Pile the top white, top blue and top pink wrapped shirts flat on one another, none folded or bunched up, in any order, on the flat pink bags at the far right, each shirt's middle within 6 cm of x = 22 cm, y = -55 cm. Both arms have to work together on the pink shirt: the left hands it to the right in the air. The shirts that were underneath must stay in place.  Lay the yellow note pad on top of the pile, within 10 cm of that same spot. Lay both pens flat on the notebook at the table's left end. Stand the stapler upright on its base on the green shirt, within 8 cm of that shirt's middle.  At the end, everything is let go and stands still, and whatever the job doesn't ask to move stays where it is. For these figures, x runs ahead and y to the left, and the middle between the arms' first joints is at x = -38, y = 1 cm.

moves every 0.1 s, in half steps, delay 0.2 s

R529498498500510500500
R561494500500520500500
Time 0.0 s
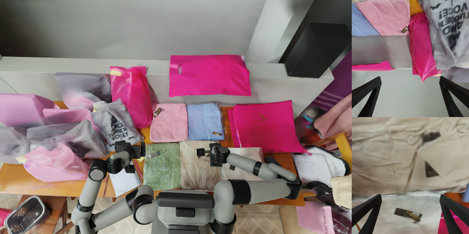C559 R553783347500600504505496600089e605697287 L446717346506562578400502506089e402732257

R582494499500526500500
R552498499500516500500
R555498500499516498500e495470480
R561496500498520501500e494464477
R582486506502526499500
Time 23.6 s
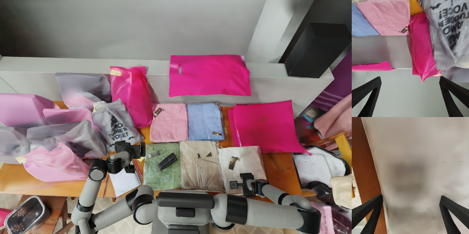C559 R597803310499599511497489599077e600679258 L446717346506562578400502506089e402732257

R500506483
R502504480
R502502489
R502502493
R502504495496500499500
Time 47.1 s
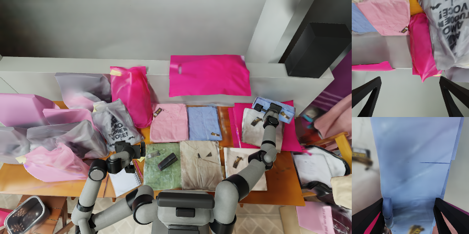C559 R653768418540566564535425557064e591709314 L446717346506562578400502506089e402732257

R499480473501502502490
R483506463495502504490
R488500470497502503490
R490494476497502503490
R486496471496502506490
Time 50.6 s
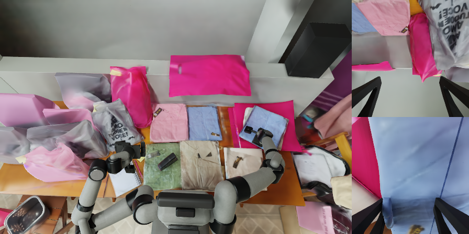C559 R635802384513597518554477581064e597707305 L446717346506562578400502506089e402732257

R501486515
R503486514
R501486515
R499488511
R500492506
R502494506
R503494503
R499496503
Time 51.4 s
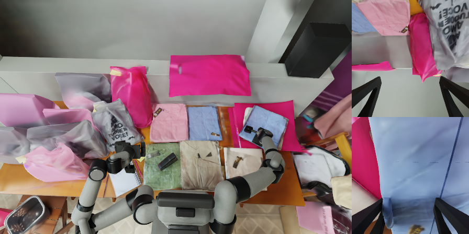C559 R635802385514597519553477581064e597707305 L446717346506562578400502506089e402732257

hold
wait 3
R501498497
R501496496
R499494496500500500517
R498494494500500500517
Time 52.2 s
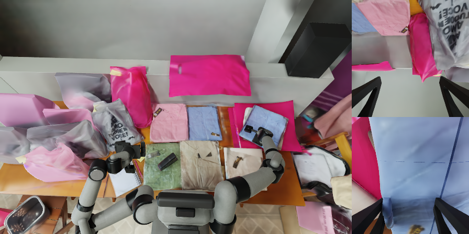C559 R635800386514597520553476581064e597706305 L446717346506562578400502506089e402732257

R497472492499500503513
R500446494
R488422485507498496500
R472416474516494490500
R457418462521490487500
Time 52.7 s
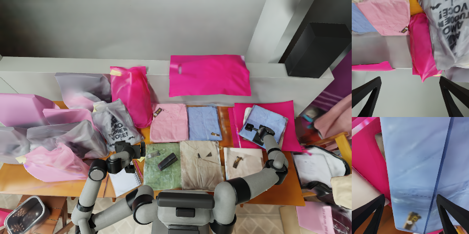C559 R634792385514597522552474582078e599701301 L446717346506562578400502506089e402732257

R457412456525490485500
R478442472516496490500
R502478487
R508506493
R502508495
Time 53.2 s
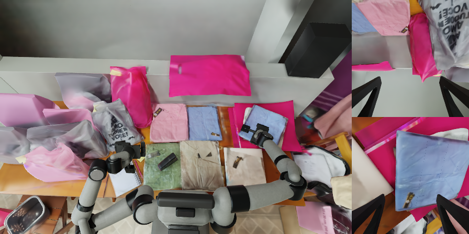C559 R623774380520590538542457580078e602686285 L446717346506562578400502506089e402732257

R504508492
R501508496
R499506496
R501504497
hold
